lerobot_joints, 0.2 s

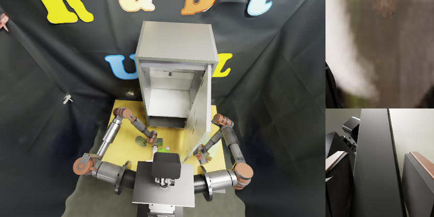R joints -19 80 -54 -104 59 -108 -18, 147 -198 483, -14 50 85, 94 33 -3, 31. L joints -10 96 50 -100 -100 35 67, 285 91 48, -9 0 -100, -10 99 1, 37. Camera -87 17 1396, 51 2 -86, 6 -100 2
{"right_j1.pos": -19.0, "right_j2.pos": 79.5, "right_j3.pos": -54.4, "right_j4.pos": -103.5, "right_j5.pos": 59.4, "right_j6.pos": -107.7, "right_j7.pos": -17.6, "right_grip.pos": 43, "left_j1.pos": -9.9, "left_j2.pos": 96.0, "left_j3.pos": 50.0, "left_j4.pos": -100.4, "left_j5.pos": -99.9, "left_j6.pos": 34.5, "left_j7.pos": 67.4, "left_grip.pos": 52}

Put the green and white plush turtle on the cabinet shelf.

{"right_j1.pos": -19.0, "right_j2.pos": 79.5, "right_j3.pos": -54.4, "right_j4.pos": -103.5, "right_j5.pos": 59.4, "right_j6.pos": -107.7, "right_j7.pos": -17.6, "right_grip.pos": 34, "left_j1.pos": -11.0, "left_j2.pos": 95.0, "left_j3.pos": 48.2, "left_j4.pos": -101.6, "left_j5.pos": -100.1, "left_j6.pos": 36.3, "left_j7.pos": 67.5, "left_grip.pos": 37}
